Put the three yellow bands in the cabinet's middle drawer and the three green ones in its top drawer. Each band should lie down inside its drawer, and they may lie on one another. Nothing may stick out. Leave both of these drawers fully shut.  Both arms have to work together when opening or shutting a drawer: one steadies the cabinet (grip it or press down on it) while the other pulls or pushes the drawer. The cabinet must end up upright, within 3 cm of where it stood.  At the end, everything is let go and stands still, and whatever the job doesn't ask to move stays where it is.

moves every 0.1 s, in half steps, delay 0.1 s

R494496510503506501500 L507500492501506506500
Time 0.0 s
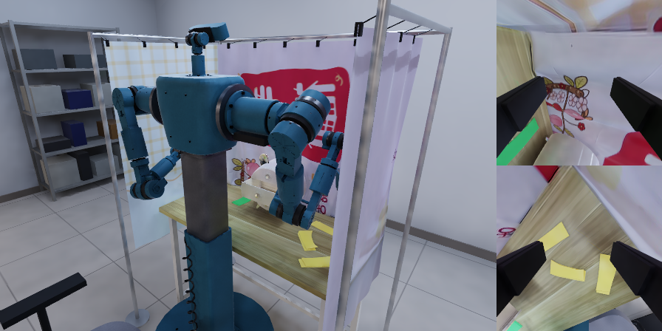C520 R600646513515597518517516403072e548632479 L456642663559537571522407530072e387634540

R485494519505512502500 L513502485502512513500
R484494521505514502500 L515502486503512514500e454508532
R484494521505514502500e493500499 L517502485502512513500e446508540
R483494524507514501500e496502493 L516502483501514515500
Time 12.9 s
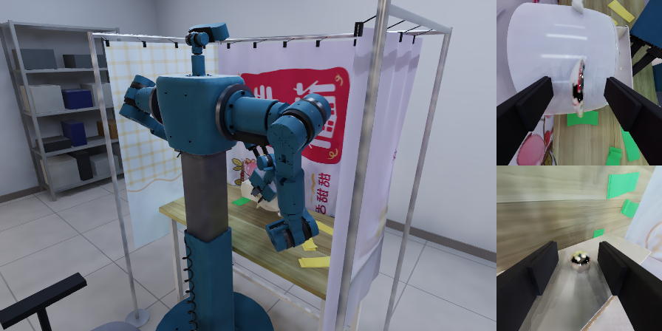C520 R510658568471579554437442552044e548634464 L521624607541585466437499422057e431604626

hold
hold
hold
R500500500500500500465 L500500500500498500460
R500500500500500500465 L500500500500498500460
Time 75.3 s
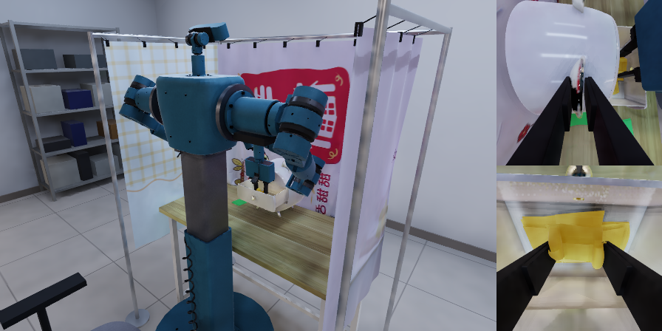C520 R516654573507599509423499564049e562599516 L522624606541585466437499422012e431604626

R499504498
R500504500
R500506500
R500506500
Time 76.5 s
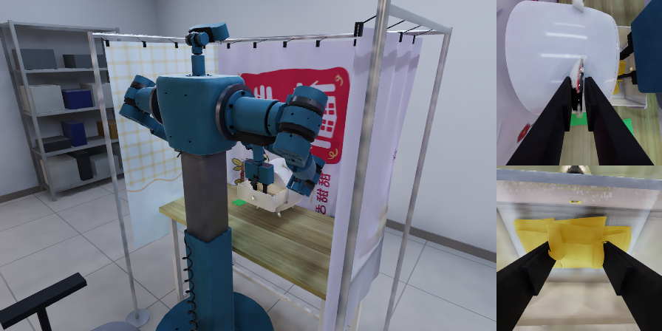C520 R515656573506599509422499563049e562598516 L522624606541585466437499422012e431604626

hold
hold
R500500500500500500514
R500500500500500500511
hold
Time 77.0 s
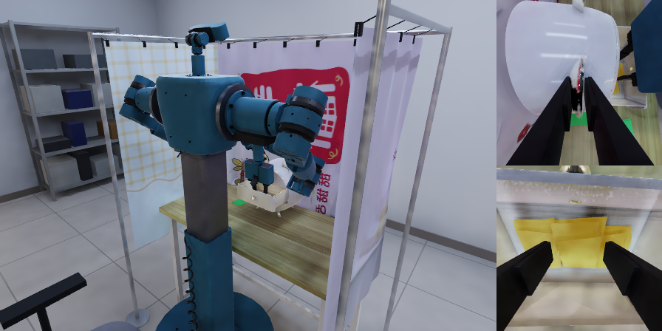C520 R515656573506599509422499563059e562598516 L522624606541585466437499422012e431604626

hold
hold
hold
hold
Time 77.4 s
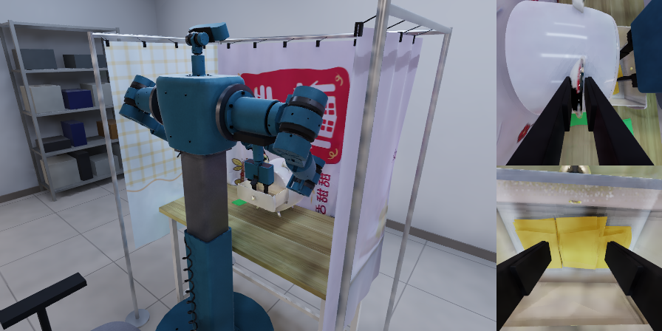C520 R515656573506599509422499563060e562598516 L522624606541585466437499422012e431604626

R503472501
R503444501
R492420493
R482404482
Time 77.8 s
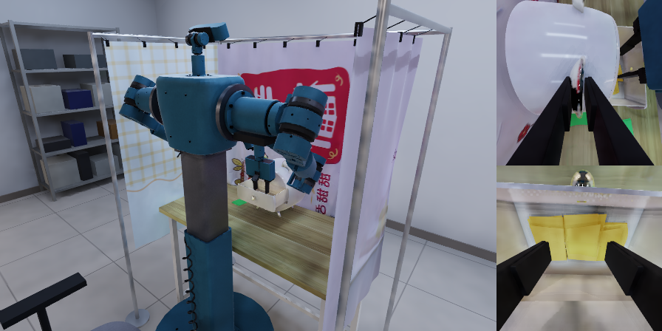C520 R516649572507599508422500563060e563596518 L522624606541585466437499422012e431604626

R478432478
R477464476e476504505
R486486485e482510500
R494498496
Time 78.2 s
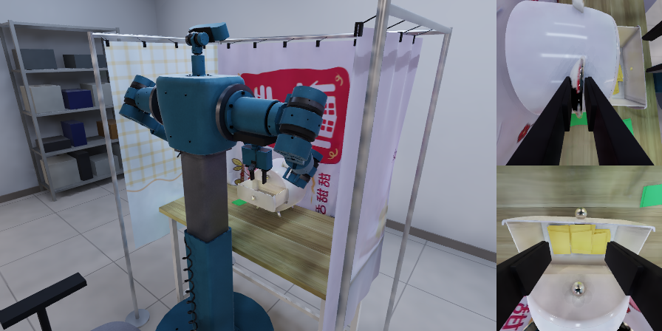C520 R513637568507599508422500563060e561593521 L522624606541585466437499422012e431604626

hold
hold
R492504493502502504500
R485508483504502509500
R483510479504500509500
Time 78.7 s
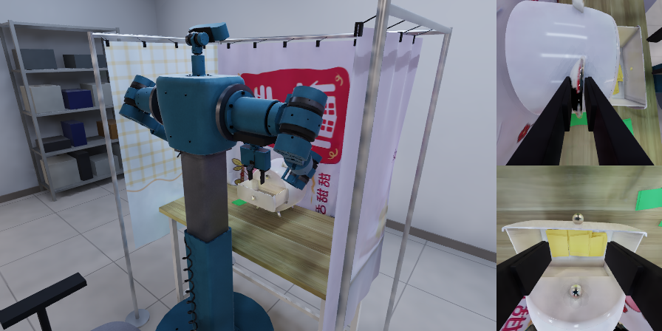C520 R510637566504599510422497563060e560595520 L522624606541585466437499422012e431604626

R484512481504500509500
R485514483507500510500
R486516480507500510500
R486516480504500509500
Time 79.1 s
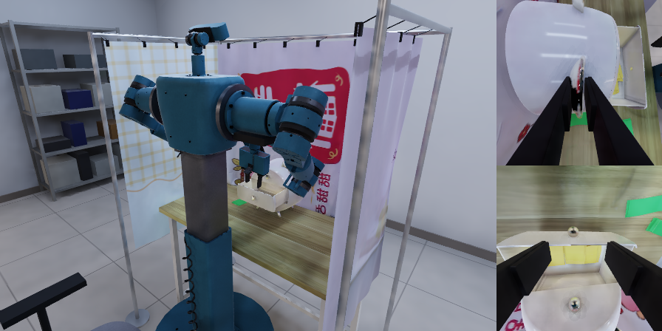C520 R506639563497599515423488562060e562600515 L522624606541585466437499422012e431604626

R487516482504502509500e521514479
R489520487503502505500e519508484
R499526494
R497528495
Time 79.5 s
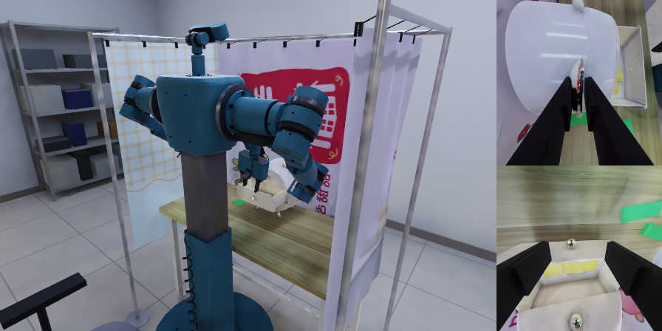C520 R503643560492598518424482563060e564604511 L522624606541585466437499422012e431604626

R497526495
R504524503504500498500
R510522511506500495500
R513522512506502495500
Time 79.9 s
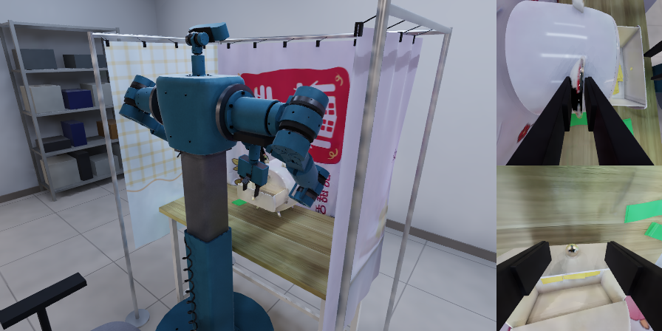C520 R504648560493598520424482563060e565606508 L522624606541585466437499422012e431604626

R513522512506502495500
R516514514507502492500
R518504518509502491500
R518500522509502491500
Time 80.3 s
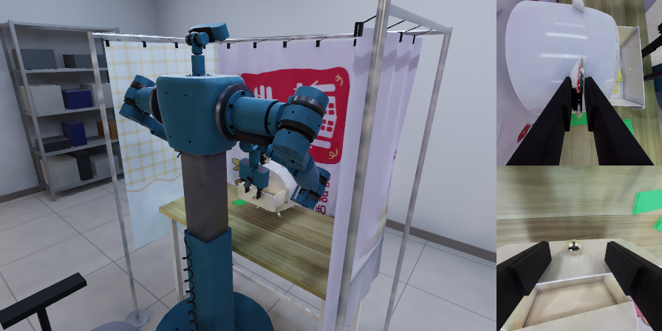C520 R507652563498597525424482562060e566607507 L522624606541585466437499422012e431604626

R518500522509502491500e506488508
R517500521509502491500
R520500521509502491500
R520500521509502491500
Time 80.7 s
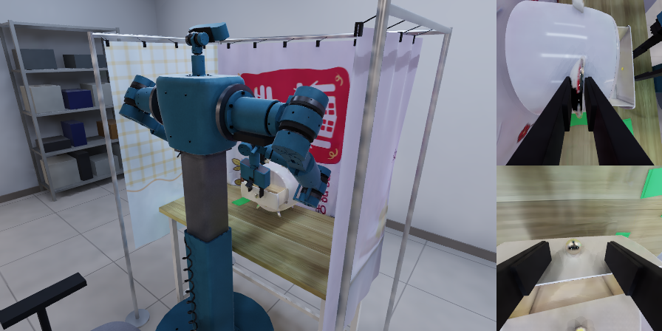C520 R510652568505595532424483562060e567606508 L522624606541585466437499422012e431604626

R519500520509502491500
R516500519509502491500
R516500519509502491500
R513500516508502494500
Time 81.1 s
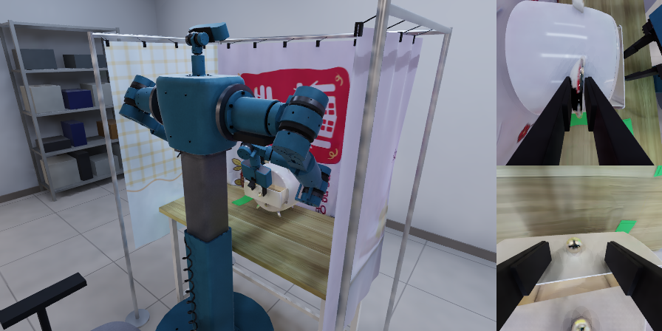C520 R514652572512592538424484562060e567605508 L522624606541585466437499422012e431604626

R512502514506502495500
R513502513506502495500
R510500511504500496500
R508500507
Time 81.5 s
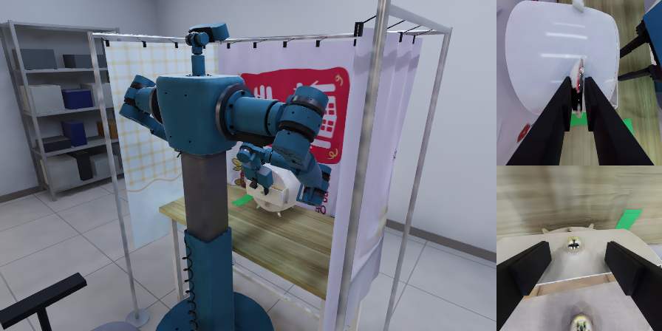C520 R517652576516589543424484563060e567604509 L522624606541585466437499422012e431604626

R509500509
R507500510
R507500510
R508498507
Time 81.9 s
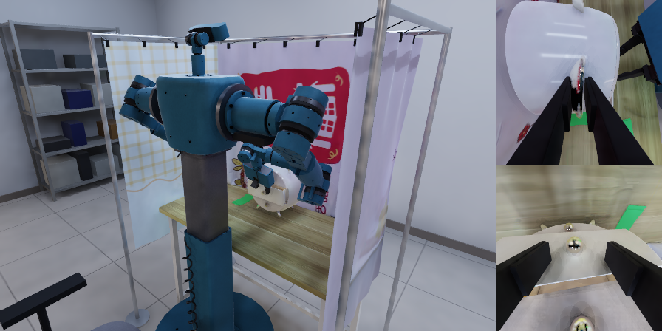C520 R518652578517589543424484562060e568604509 L522624606541585466437499422012e431604626

R507498505
R505500506
R505500506
R504500504502500499500
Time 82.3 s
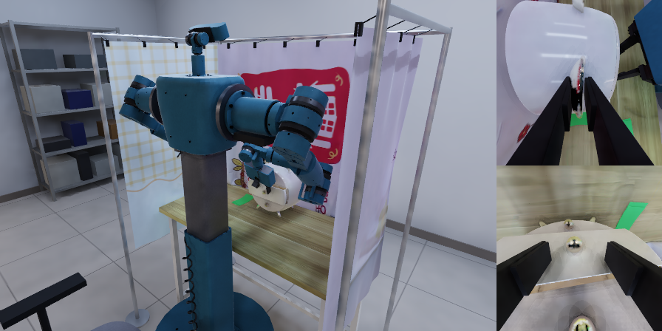C520 R519652579517589543423484562060e569603509 L522624606541585466437499422012e431604626

R504500504
R504500504
R502500504
R502500504
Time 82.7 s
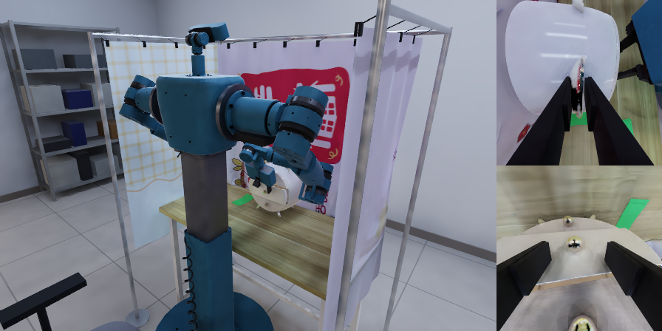C520 R520652580517588544424484562060e569603509 L522624606541585466437499422012e431604626

R504500503
R504500504
R504500504
R504500503
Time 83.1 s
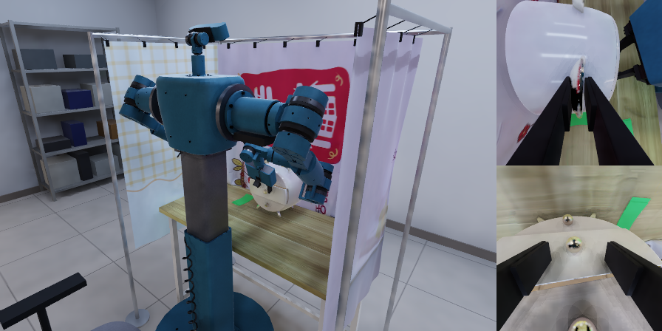C520 R521652581517588544423484562060e570603509 L522624606541585466437499422012e431604626

R504500503
R504500503
R503500505
R502500504
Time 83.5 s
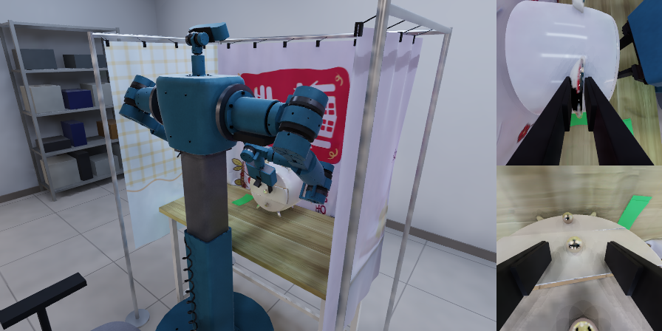C520 R521652581517588544423484562060e570602509 L522624606541585466437499422012e431604626

hold
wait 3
R501498502
R504500503
R504500503
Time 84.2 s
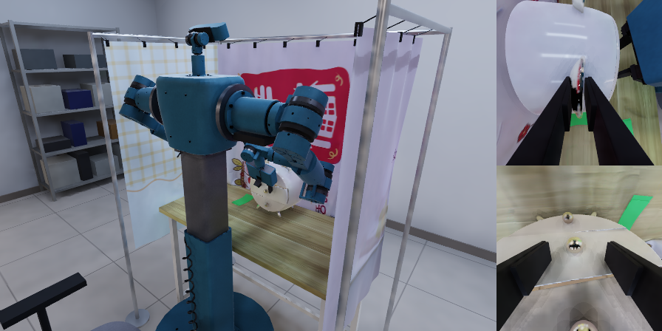C520 R522652582517588543424484562060e570602509 L522624606541585466437499422012e431604626

hold
hold
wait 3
R495474494495500503483
R489446487487498506483
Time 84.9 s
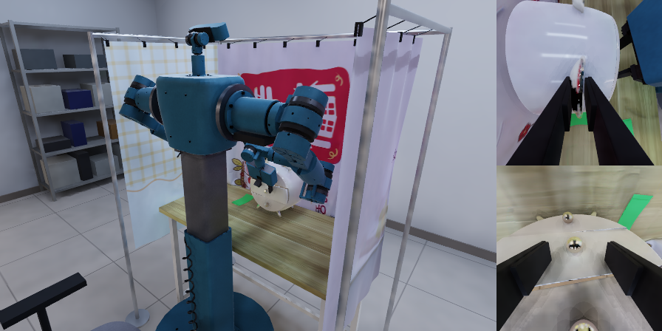C520 R522652581517589542424485563055e570601510 L522624607541585466438499422012e431604626

R496436500490498507493
R505438511495498507500e496480518
R504464509e492498506
R499490503
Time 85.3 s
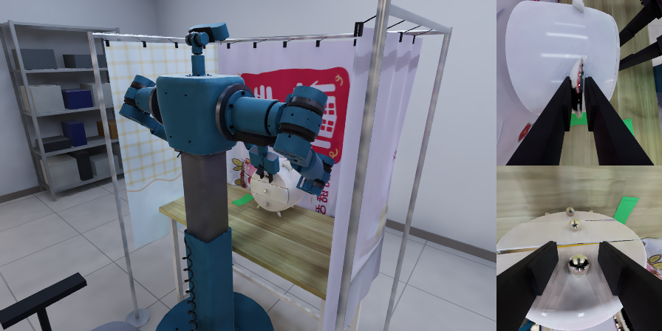C520 R523639582513592537423485562044e571597514 L522624607541585466437499422012e431604626

hold
hold
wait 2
R500500500500500500465
R500500500500500500465
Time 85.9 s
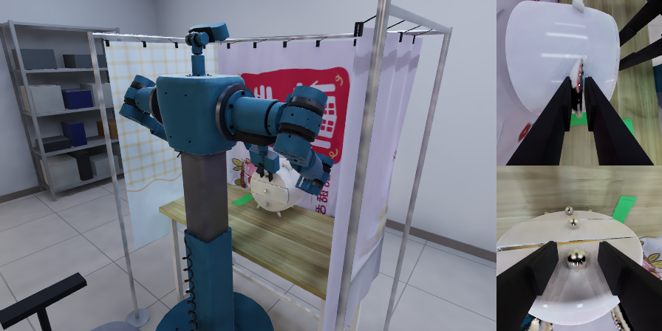C520 R523639582512592537423485563037e570597514 L522624607541585466437499422012e431604626

R500500500500500500478
R500500500500500500491
R500500500500500500491
R500500500500500500491
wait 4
R491500491500500504490
R484500481500500509490
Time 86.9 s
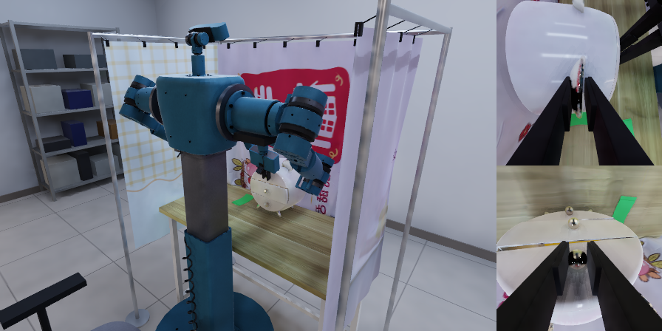C520 R523639582512592537423485563019e570597514 L522624607541585466437499422012e431604626

R483500479498498510490
R483500479498498510490
R483500479501498511490
R483500479501498511490
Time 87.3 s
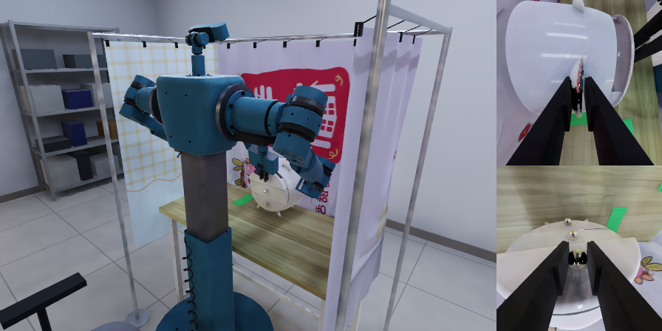C520 R519639577505593537424480562019e571600511 L522624607541585466437499422012e431604626

R482500478500498509490e494522483
R483500479500498509490e494522483
R481500480498500510490
R483500479498500510490
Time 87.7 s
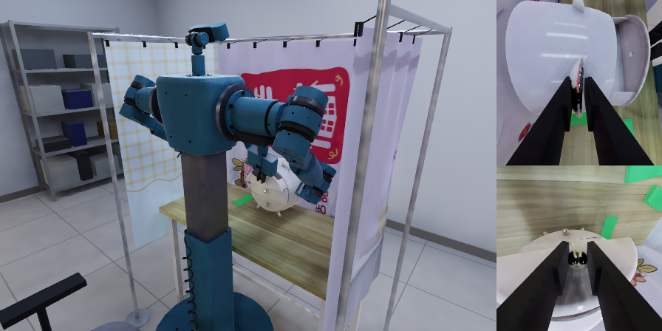C520 R515638573498593537425474561019e571604507 L522624607541585466437499422012e431604626

R484500481500498509490
R487500484500498509490
R488500486499498507490
R488502486501500506490
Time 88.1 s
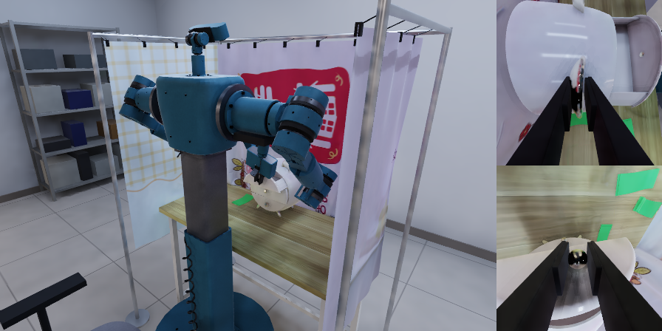C520 R512638569491593536426469560019e571607505 L522624607541585466437499422012e431604626

R489500487501500506490
R490500489
R491500491500498504490
R493500490
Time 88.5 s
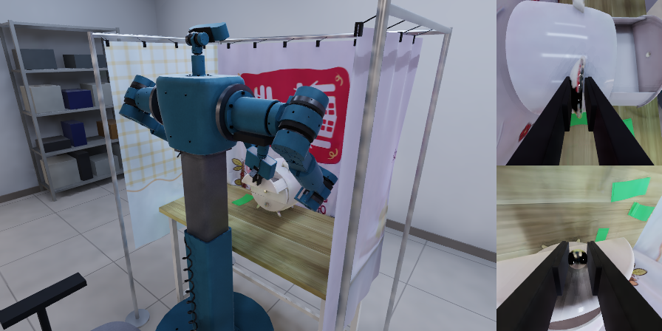C520 R510638567487592537427466560019e571608503 L522624607541585467437499422012e431604626

R494500492499498503490
R494500492500500504490
R495500494e492514488
R495500494499498503490
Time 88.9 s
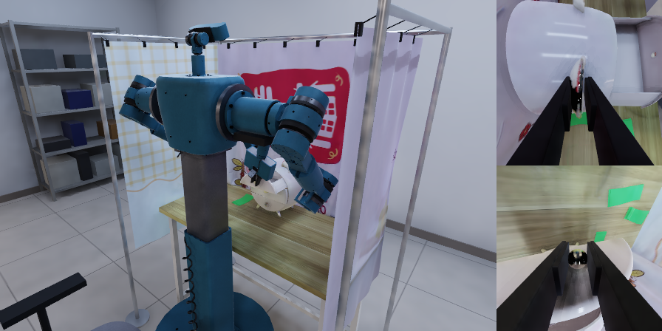C520 R508638565485592537428464559019e571610501 L522624607541585467437499422012e431604626

R495500494
R497502495
R496500497501500502490
R496500497
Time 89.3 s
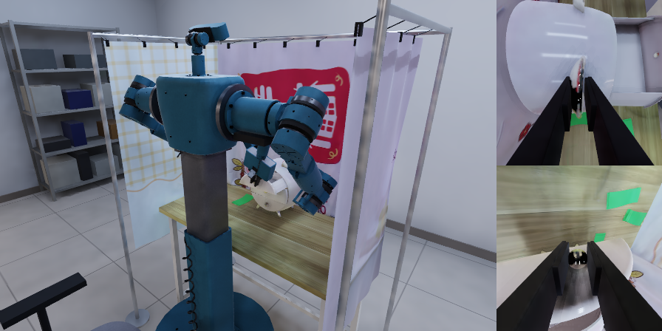C520 R508638564483592536428463559019e570611500 L522624607541585467437499422012e431604626

R496500496499500503490
R496500496
R498500496
R496500497501500502490e491512491
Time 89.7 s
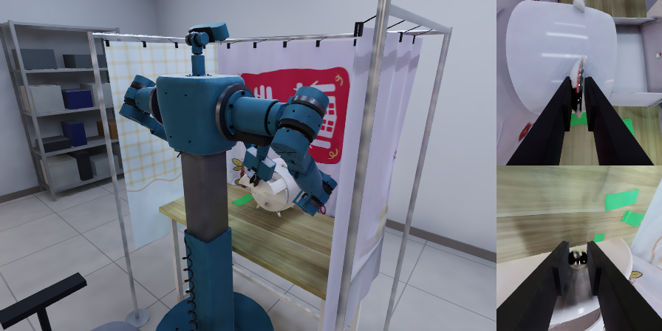C520 R507638563482591536428463559019e570612499 L522624607541585467437499422012e431604626

R496500496e490512489
R496500496499498503490
R496500497
R498500496
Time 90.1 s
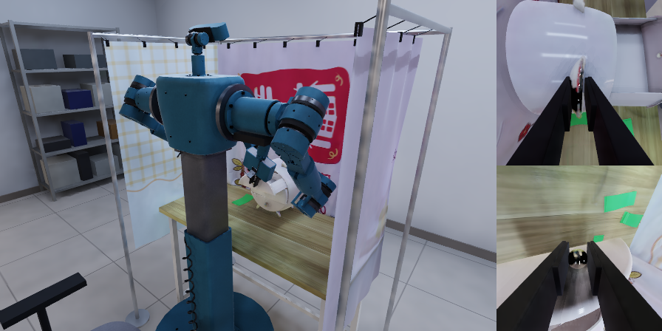C520 R506638562480591536429461559019e569613498 L522624607541585466437499422012e431604626

R497500495501500502490
R496500497
hold
hold
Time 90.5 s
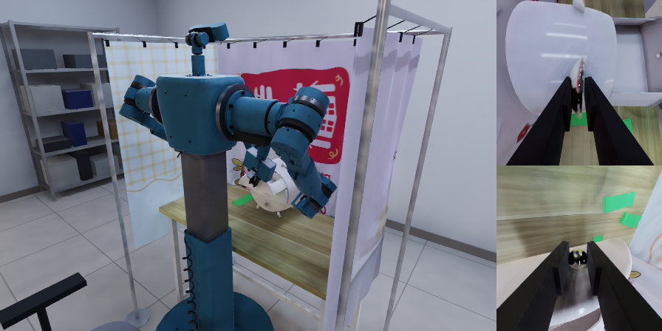C520 R506638562480591537429461559019e569614497 L522624606541585466437499422012e431604626

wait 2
R499500498500500500540 L500500500500500500540
R499500498500500500540 L500500500500500500540
R500500500500500500528 L500500500500500500540
R500500500500500500512 L500500500500500500532
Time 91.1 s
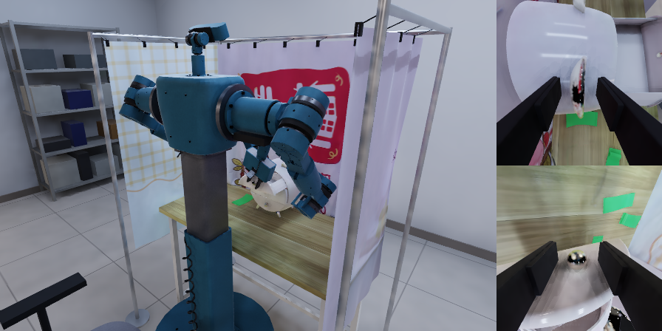C520 R506638562480591537429460559051e569614497 L522624606541585466437499422047e431604626

L498500501500500500516
hold
hold
hold
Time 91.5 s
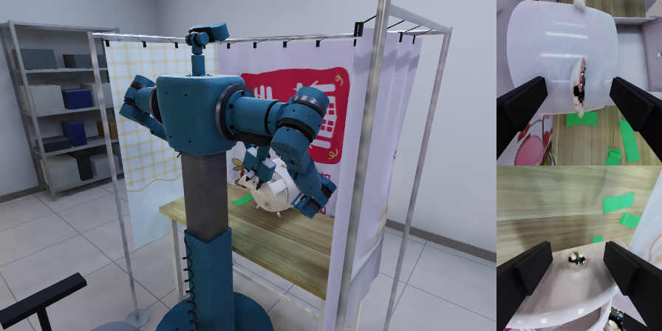C520 R506638562480591537429460559057e569613498 L522624607541585466437499422071e431604626

hold
R499484494498492496500 L494482505502494504500
R497470486497484490500 L489464510503486505500
R502454486496476484500 L484456513506480508500
R505446484495470480500 L476458514505476511500
R510456493497478486500 L478484509504482507500
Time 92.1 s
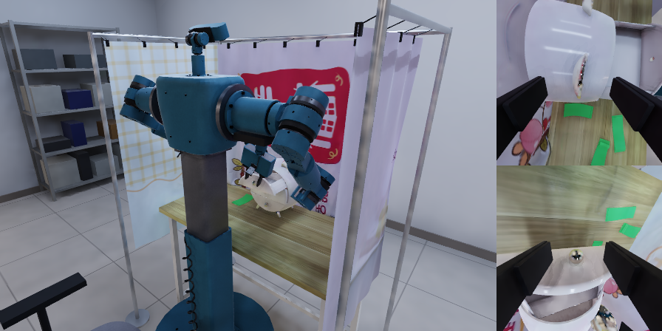C520 R506631558483594530418470549057e569607505 L518618609539588473448497415071e433602627

R512470501500486491500 L480510501504490504500
R514476502499486489500 L479520499503490505500
R514476502497486490500 L480520501501490506500
R514478502498488492500e495484516 L480520501503490505500
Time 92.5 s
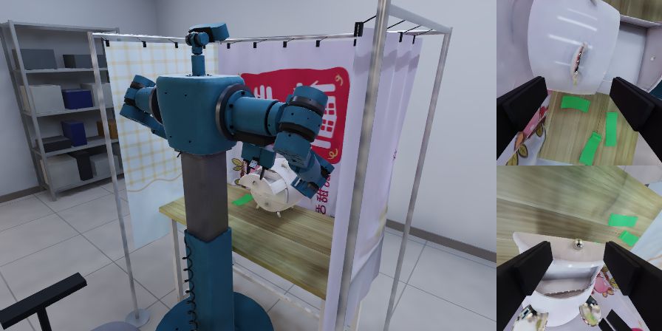C520 R508625557487596526410478538057e570600512 L514618610538590479456498410071e432602627

R515480504499490494500e493488513 L481520498502490504500
R513480503499490494500 L481522498500490504500
R513480503498490492500 L482520500502492504500
R513482503498490492500 L483520497502492504500
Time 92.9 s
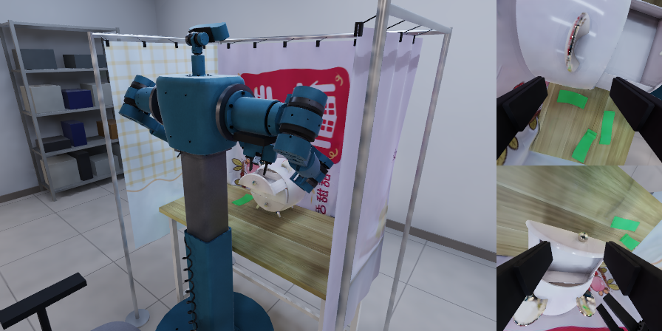C520 R511620557491597524406484530057e569596515 L510623610536592483463498407071e430605625

R515484504499490494500 L481522498503490505500
R516484505499488494500e496492509 L481522498503490505500
R515484504498488492500e489494510 L481520498500492504500
R513486503496490493500 L482520500502492504500
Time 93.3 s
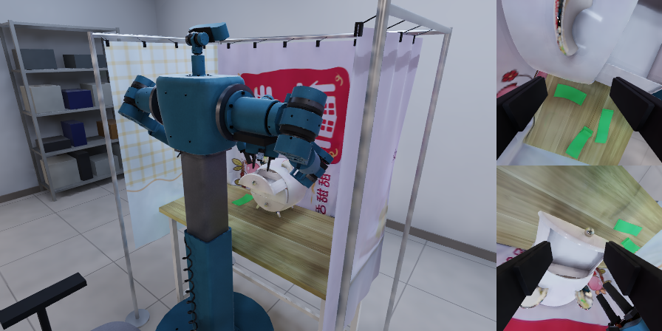C520 R515617558494597522403489522057e570592518 L506627609534593487470498405071e427609623

R514486506499490494500 L482522500502490504500
R517486507499490494500 L481522498502492504500
R519488506498490492500 L481522498503492505500
R516490505500488496500e495502503 L481522498501490506500
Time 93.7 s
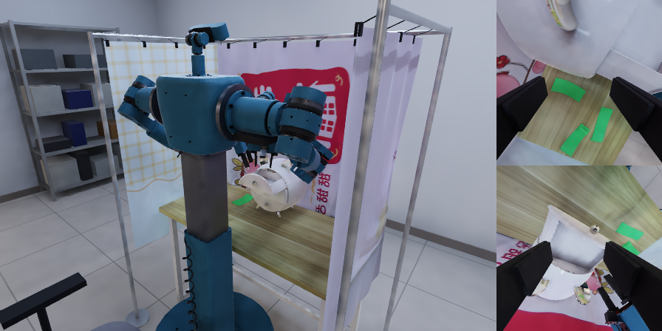C520 R518614559498598521401495514057e570589520 L502632609532594491476499403071e424612622

R514492506502488499500e496510496 L484522499500490504500
R513494507502490499500 L484522499502490504500
R514494506504488498500 L482522500503492505500
R514494506504488500500 L484522499503492505500
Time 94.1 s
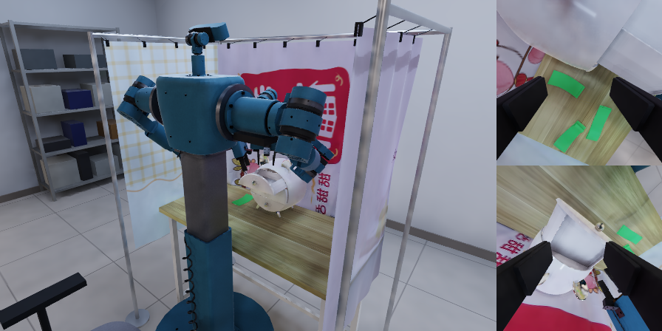C520 R521612560498598522400497504057e571589520 L499636609529596495483500401071e422614619

R515496508504488500500e506512490 L484524499502490504500
R515496508505488502500e504516489 L484524499502490504500
R513496507504488503500 L485524501501490506500
R516498510504486503500 L487524500500490504500
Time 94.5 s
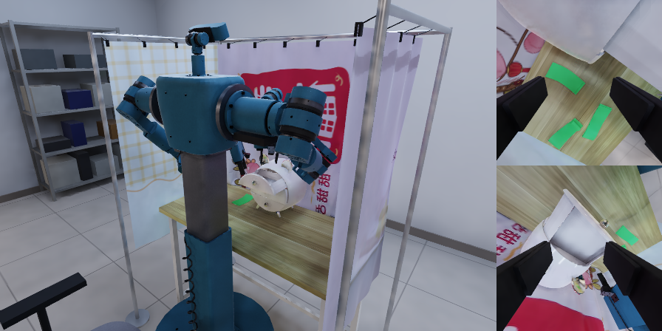C520 R524611562495597525400496494057e573590518 L495641610526597498491501400071e420617617

R519498511505484502500 L487526500501488502500
R521498512505484502500e512516483 L487526500502486504500
R521500512506484504500e506520481 L487526500500486504500
R519502511506484504500 L489524501499486503500
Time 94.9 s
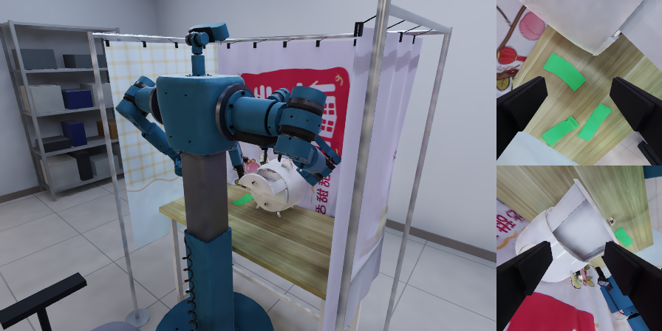C520 R528610565490595528402495481057e578591514 L492647610523597502501502400071e417620615

R522502513507482501500 L489524501498484501500
R523502515508482503500 L489524501498484501500e489518474
R523500515506482504500e510516479 L490524503499484503500e491518473
R525500514505482502500e504518482 L493526499498484501500
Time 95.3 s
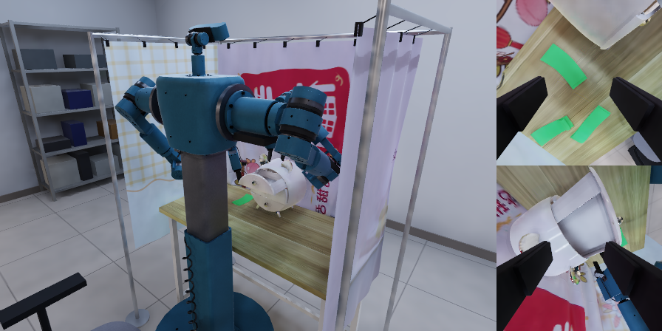C520 R532610568484593532406495466057e582593510 L490652611522598504512501401071e414623611

R521502514506482504500 L493524499500486500500
R523502515506482504500 L492526502499486503500
R525502514506482504500 L493526504499484503500
R525502514508482503500e504514485 L492524502498484501500
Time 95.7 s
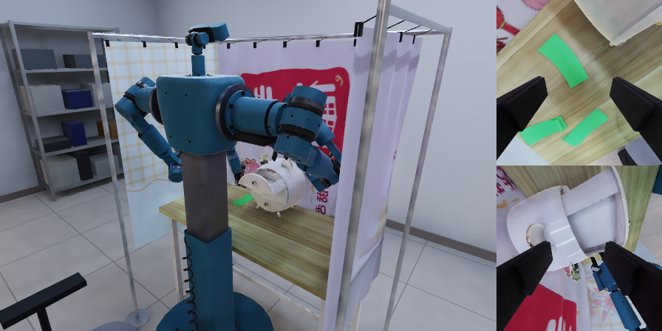C520 R537611571477591533412495452057e585596506 L488657611520598506524501403071e412625607

R525502514507482501500e498516487 L494526501498484501500
R521500514506482504500 L494528501501484502500
R522502513506482504500 L494526501500484500500
R523502515506482504500 L495526503498484501500
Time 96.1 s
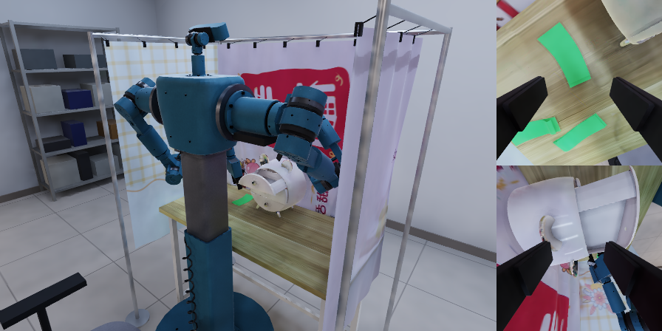C520 R542611574470589534421496439057e587598503 L487663612519598508536501407071e410628604

R523502515506482504500e502506495 L495526503499484503500
R525502514505482502500e496508497 L495526503498484501500
R519506515506484504500 L494526501498484501500
R515510517506484504500 L492526502499484503500
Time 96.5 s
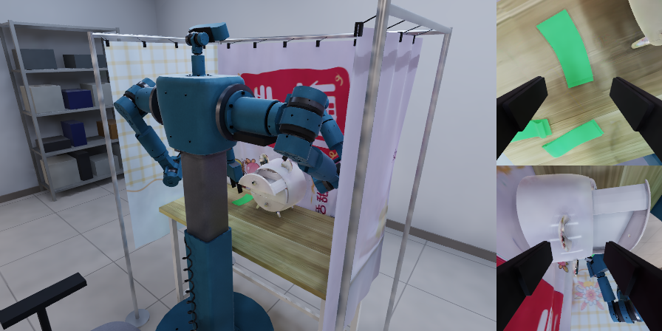C520 R547612578463587534430498428057e589598501 L486669613517598509547500412071e408629601

R514512515505484502500 L494524501498486501500
R509508509503492501500 L496516502500490500500
R503512505e486512503 L498510501500494500500
R499516507e481516503 L500508500500496500500
